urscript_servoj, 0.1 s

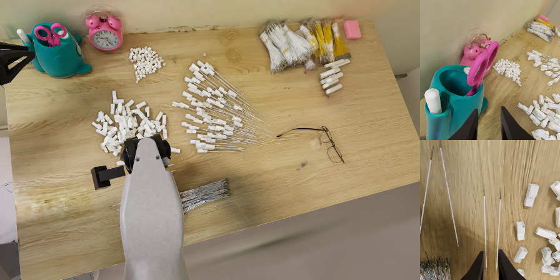R joints -42 -39 68 100 39 10 84, 494 -98 65, 1 0 -100, 42 91 1, 14. L joints -30 5 2 -127 25 25 -9, 453 240 153, 94 -2 -34, 8 -96 28, 21. Camera 407 -173 776, 35 5 -94, 72 -65 24
servoj([-0.7320, -0.6883, 1.1931, 1.7531, 0.6759, 0.1715, 1.4700]) # right
rq_move(216) # right
servoj([-0.5255, 0.0920, 0.0355, -2.2098, 0.4288, 0.4348, -0.1529]) # left
rq_move(195) # left

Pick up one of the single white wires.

servoj([-0.7618, -0.6940, 1.2446, 1.7418, 0.6610, 0.1485, 1.4431]) # right
rq_move(217) # right
rq_move(193) # left
